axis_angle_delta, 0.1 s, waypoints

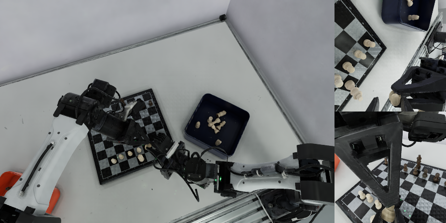R 284 -21 129, 77 59 -25, 58 -80 -13, 15. L 312 -1 140, -41 -59 -70, -45 -54 72, 25. Camera 127 -12 771, 36 -14 -92, -36 -93 0

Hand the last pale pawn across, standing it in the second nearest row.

right rotation: -0.20 0.71 -0.67 0.9; gripper: 0.0
left position: 0.1 -0.9 0.0; rotation: -0.81 -0.45 0.38 3.7; gripper: 2.6
